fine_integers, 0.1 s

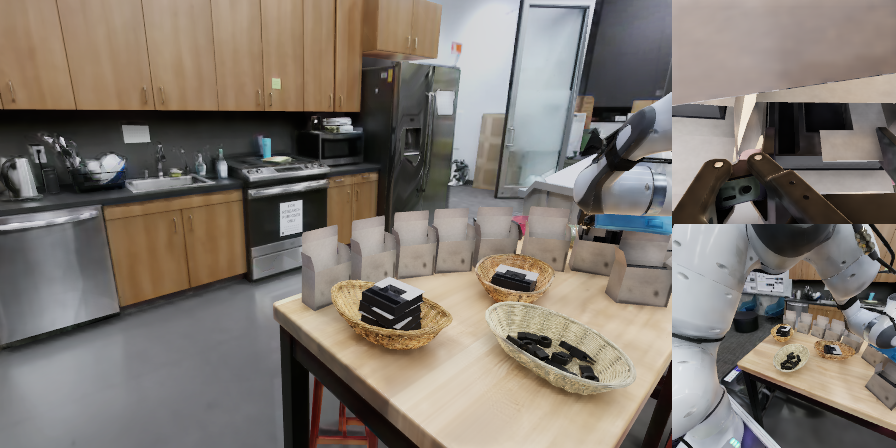R 548 -540 109, 36 -48 -80, 79 62 -2, 72. Camera 77 516 423, 84 -45 -31, -47 -88 1
54776,-53982,10907,11104,22938,-3863,7205

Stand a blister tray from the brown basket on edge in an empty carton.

54226,-53023,10480,11052,22965,-3706,6199
